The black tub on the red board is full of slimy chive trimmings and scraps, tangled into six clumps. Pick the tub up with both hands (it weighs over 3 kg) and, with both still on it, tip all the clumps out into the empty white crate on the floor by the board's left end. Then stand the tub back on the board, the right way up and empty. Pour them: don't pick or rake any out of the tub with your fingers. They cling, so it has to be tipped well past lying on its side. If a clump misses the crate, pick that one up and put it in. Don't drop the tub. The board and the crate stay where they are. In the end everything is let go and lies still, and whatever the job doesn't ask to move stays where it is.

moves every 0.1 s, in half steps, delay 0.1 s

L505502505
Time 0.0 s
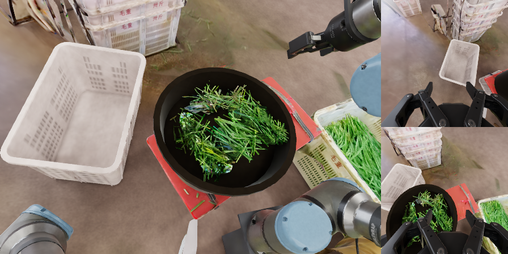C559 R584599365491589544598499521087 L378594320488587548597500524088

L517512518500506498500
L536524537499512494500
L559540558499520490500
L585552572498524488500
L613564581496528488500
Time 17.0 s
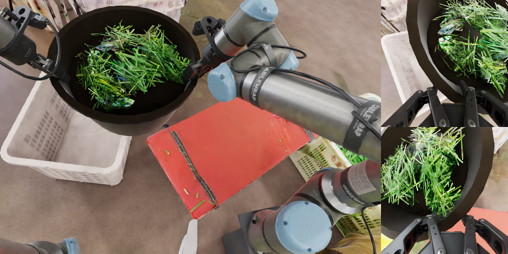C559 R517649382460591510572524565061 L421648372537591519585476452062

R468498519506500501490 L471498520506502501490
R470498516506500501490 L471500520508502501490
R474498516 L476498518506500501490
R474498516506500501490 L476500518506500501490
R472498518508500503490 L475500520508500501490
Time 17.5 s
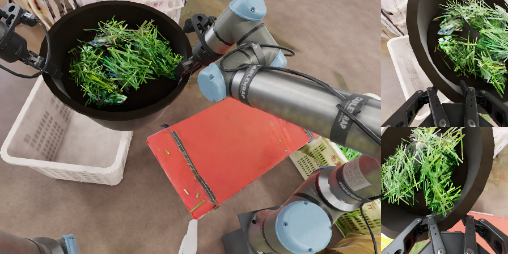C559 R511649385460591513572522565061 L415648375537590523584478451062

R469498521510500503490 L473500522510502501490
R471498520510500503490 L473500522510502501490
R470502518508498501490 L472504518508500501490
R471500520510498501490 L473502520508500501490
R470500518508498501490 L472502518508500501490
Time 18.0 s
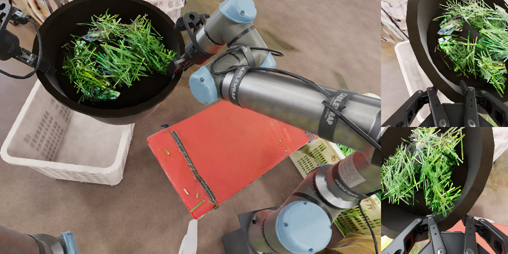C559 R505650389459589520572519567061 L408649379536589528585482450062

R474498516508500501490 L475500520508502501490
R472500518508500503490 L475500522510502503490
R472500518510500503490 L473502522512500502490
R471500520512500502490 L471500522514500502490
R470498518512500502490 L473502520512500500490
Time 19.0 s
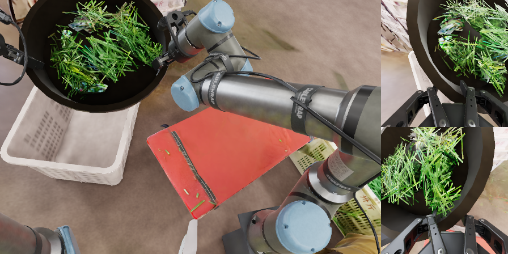C559 R493652398458584533572509569061 L396651388535584542585491448061

R480498513510500501490 L482500515510502501490
R480500515512500500490 L481500519512500502490
R473502522514500502490 L475502524514500502490
R473502522514498502490 L475502524514500502490
R480500513510498503490 L482502517510500501490
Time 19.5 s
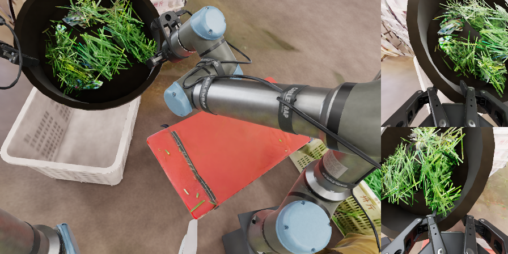C559 R488653401457581540572504569061 L392652391534581548585496447061

R480498515512498500490 L482500517512500502490
R478500515512500500490 L481500519512500502490
R471502520514500502490 L473500524516502502490
R471500520514500502490 L473500524516502502490
R478500515510498503490 L482500517512502500490
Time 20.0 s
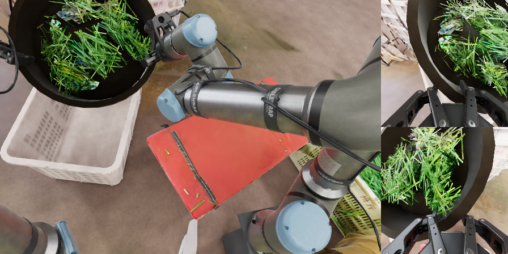C559 R483654405456576548572498570061 L386653395534575556585502447061

R480498517512498500490 L482500517512500502490
R478498517514498502490 L481498519514500502490
R473498522518500501490 L475498526517500504490
R473500520516500502490 L473498526517500504490
R473500522516500502490 L475500524516500502490
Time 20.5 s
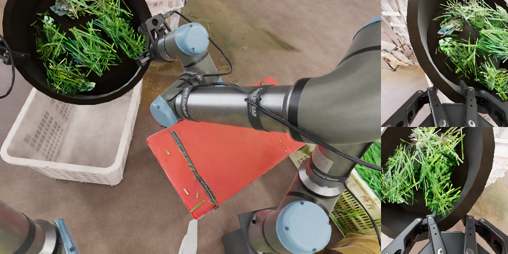C559 R478654410456570556572491569061 L382654399532570564585508448061

R477500520514498502490 L479496521516502502490
R476500518514498502490 L479498521516502502490
R477498520516498502490 L479498523516502502490
R475498522518500501490 L475498526519500503490
R475498520516500502490 L477496524517500504490
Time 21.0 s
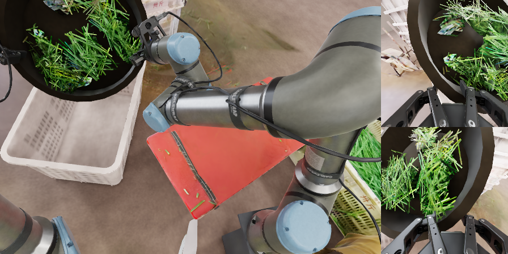C559 R473655414454563562572485568061 L377654404532563571585514449061

R479500519514500500490 L479496521517500504490
R482498513510498501490 L484496516512500502490
R484496512510498501490 L486494516512502502490
R483496511510498501490 L486492516512502502490
R482496513512500500490 L484490516512502502490
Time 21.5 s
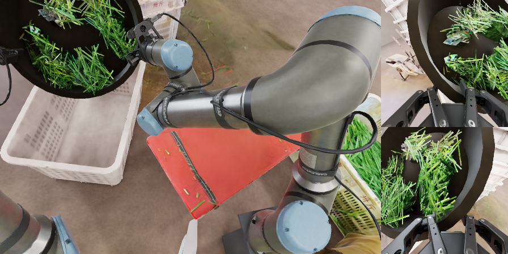C559 R469655418454556568572479566061 L373655407532556577585520451061

R486496512510500501490 L486490516512500502490
R487498510510500501490 L488492514510500503490
R489498510508498501490 L490492514510500503490
R487496508508500501490 L490492512508502503490
R491496505 L493492509506502501490
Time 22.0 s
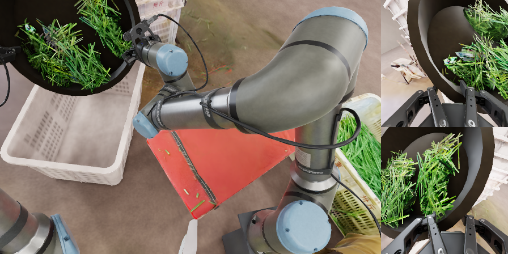C559 R466655420453552572572475565061 L370655410531551580585524452061

R487490510510500501490 L490484514512502502490
R486482518516500502490 L487476520517500504490
R484480518516498502490 L485474520519500503490
R488484512512500500490 L488480516512500502490
R493494505 L495488509508502501490
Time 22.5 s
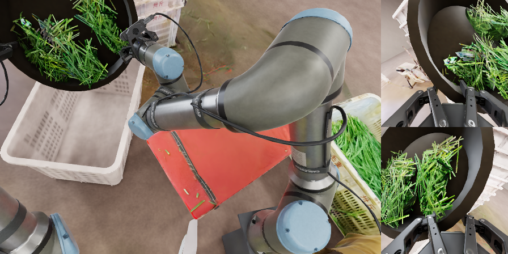C559 R464652423453544576572470562061 L367653413531544585584528455061

R496496503 L497488507
L500492502
L500492502
L500492502
L500492502
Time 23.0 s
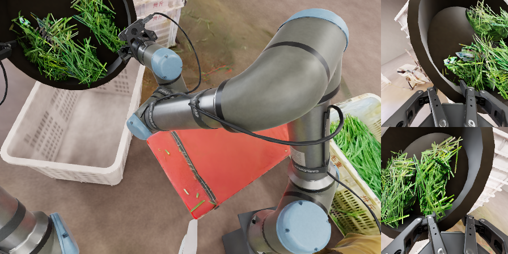C559 R463652424453543577573469561061 L367652413531542585584529455061

L500494502
L500496502
hold
R496502503504500499490 L499500504504500501490
R493502505510500501490 L495502507510500503490
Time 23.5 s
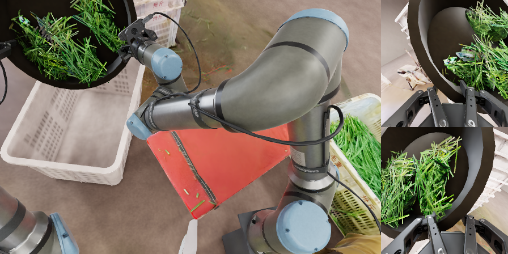C559 R463652424453543577572468561062 L367651414531542586584530455061

R490500512518500501490 L490500516518500501490
R488494516523498503490 L489498520523500503490
R487492520527498502490 L489494524525500502490
R487492520527500502490 L489494522527498502490
R487492522527500502490 L489494522527500502490
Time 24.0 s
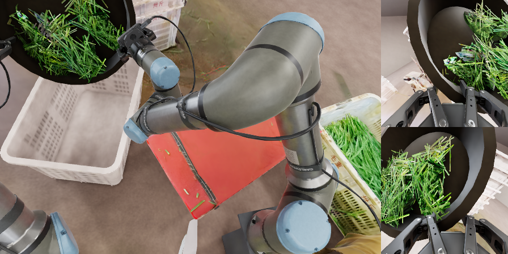C559 R461650428453527584573459555062 L365650418530526592583540461061

R487492520525500502490 L489494520527500502490
R488492518525498504490 L491492520525500502490
R492490515527500504490 L492492517527500502490
R494488513529500504490 L494488517527500502490
R496484513529500502490 L496488515527500502490
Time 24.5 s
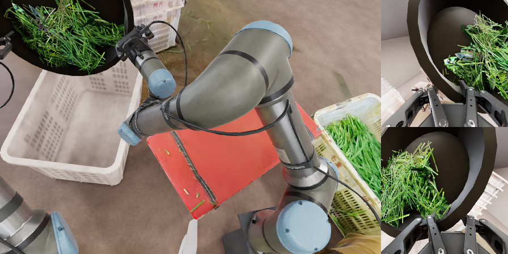C559 R459648432452508588574450545062 L363647422530506595582549471061

R498480514529500502490 L498484516529498502490
R498480516529500502490 L498482516529498502490
R498478516529500504490 L498478516531498502490
R496476513531498504490 L496476517529500502490
R495474509531498504490 L498474512531500502490
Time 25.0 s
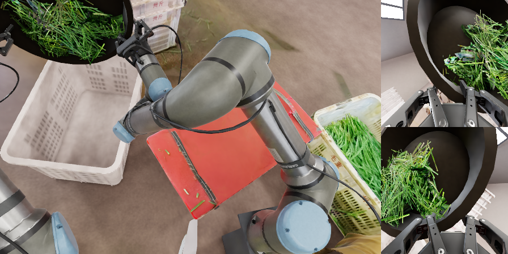C559 R459642436453486587575442532063 L363642426530485594580557484061

R494472503533498503490 L495470507531500502490
R496470501533500503490 L496470501533500501490
R496468499533500503490 L496468501533500501490
R496466499533500503490 L496466501533500501490
R498464498533498503490 L498464500533500501490
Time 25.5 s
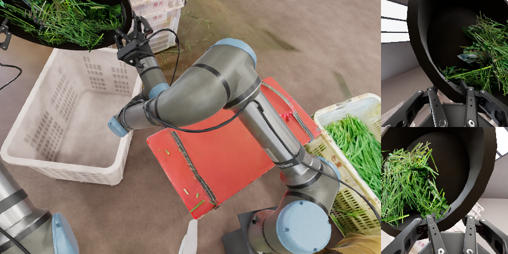C559 R458635436453462580577438516063 L362634426531462587579562499061

R497464496533498503490 L498462498533500501490
R497464496533498503490 L498464498533500501490
R495468495529500502490 L495466497528498500490
R495474495525498502490 L496472499524498499490
R495482495516498502490 L496482499516500500490
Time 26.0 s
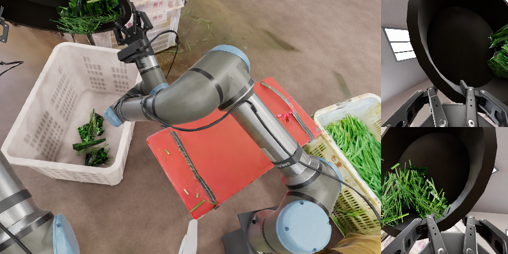C559 R458626435455443568579438500063 L362626425532442575577562515061

R495488497512498502490 L496486501514500500490
R495496497 L496494501506500497490
hold
R498502498 L498502502
hold
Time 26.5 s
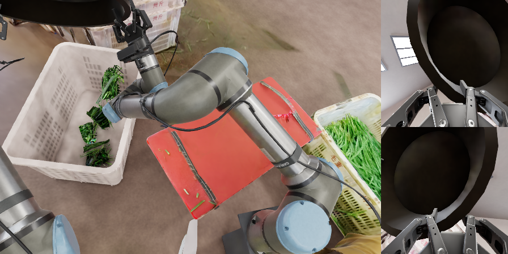C559 R458625435455439565579439497063 L361624425533438571576562519061

hold
hold
hold
hold
hold
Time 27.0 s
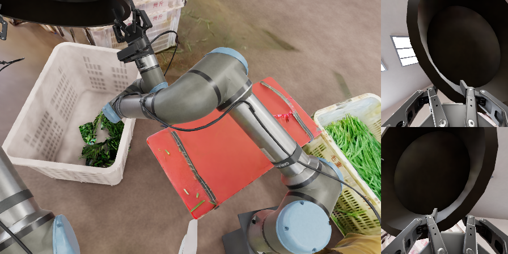C559 R458625435455439565579439497063 L361625425533438571577562519061

hold
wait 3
R505506493492498499490 L506504497492500497490
R510512488486498498490 L511508492483500496490
R518514483477498497490 L518512487477500495490
R518512483478498499490 L518510485477500495490
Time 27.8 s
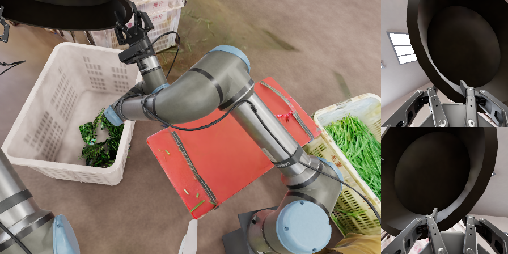C559 R460626433454444569578438501063 L364626424532444576577562514061

R520514483475498498490 L520512485475500496490
R512510486482498501490 L512506488481500497490
R514508486482498499490 L515506490481500495490
R516510486482498501490 L516506488483500494490
R521510481480498499490 L522510483479500495490
